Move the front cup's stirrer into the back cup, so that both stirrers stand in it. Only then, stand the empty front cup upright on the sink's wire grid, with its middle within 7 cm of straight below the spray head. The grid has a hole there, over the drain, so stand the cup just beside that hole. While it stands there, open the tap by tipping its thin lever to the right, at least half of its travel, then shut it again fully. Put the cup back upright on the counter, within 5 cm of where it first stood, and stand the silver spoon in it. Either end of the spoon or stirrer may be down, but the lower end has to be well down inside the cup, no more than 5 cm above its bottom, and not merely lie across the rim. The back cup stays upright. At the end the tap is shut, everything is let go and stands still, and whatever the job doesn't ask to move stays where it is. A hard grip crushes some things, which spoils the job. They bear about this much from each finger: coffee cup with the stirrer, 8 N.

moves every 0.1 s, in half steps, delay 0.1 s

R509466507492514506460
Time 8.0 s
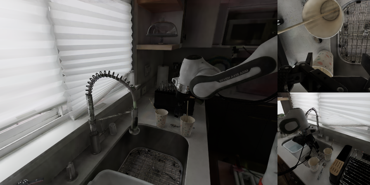C521 R559602426498596528452524415084e643506328

R520432512485526510460
R528406518479538515460
R531390521476544518464
R537398525474546518473
R539412525474548520482
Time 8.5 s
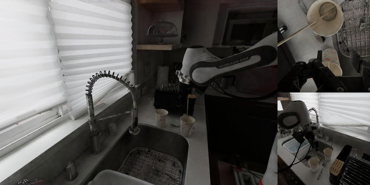C521 R563589429494598518435510424043e645507328

R544432535472548517491
R548446543472548517500
R553464554472548517500
R555478565472546517500
R538488550478534511500
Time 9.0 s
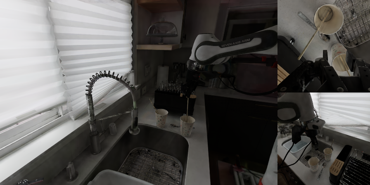C521 R573580437485599506417491445034e645507330

R534494549478532511500
R527496543479530509500
R528496541481530509500
R522494533486522506500
R519494528486520504500
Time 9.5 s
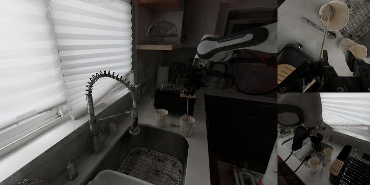C521 R580580445479598500410480462034e642506335

R514492523486518504500
R513492520488518505500
R513492520488516505500
R514492518488514505500
R512492518490514506500
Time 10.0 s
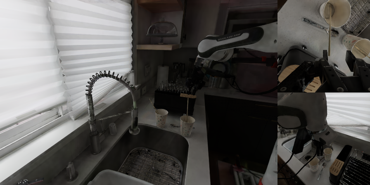C521 R583580448476597496408476470034e640506338

R512492518491514504500
R512494516491512504500
R507492510491510502500
R504492507493506502500
R501492504494506500500
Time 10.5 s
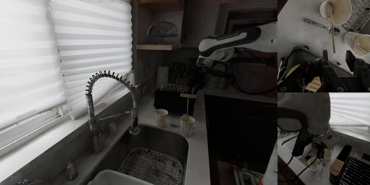C521 R585580450474596495407473475034e639506339

R499492504496504501500
R499492502496504501500
R499492502
R499494502
R499496502
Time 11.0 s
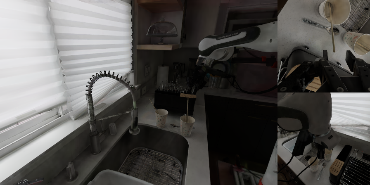C521 R584580450473596494407473477034e638506340

hold
hold
hold
hold
hold
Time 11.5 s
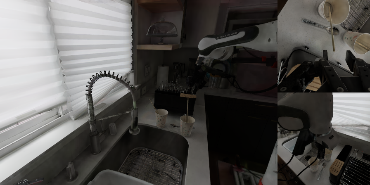C521 R584580451473596494406473478034e637506341

hold
R493526496500500500494
R485554494501500498494
R479576492
R473588492
R473576492
R477562494
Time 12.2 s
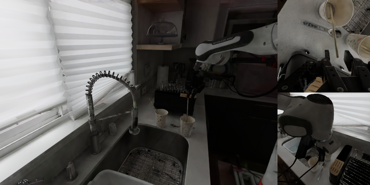C521 R582590450475596492406474479028e636506342

R481540493506496502500
R487524494506496502500
R489514495505496504500
R491508495505496504500
R491508495505496504472
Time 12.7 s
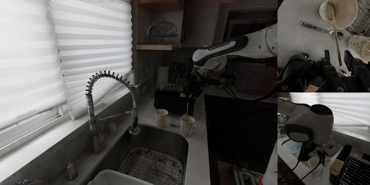C521 R581594450475597492406474479028e634506343

R493508496506496502472
R493508496506496502475
R493506496506496502485
R495502495504496501494
R498502493502496501495
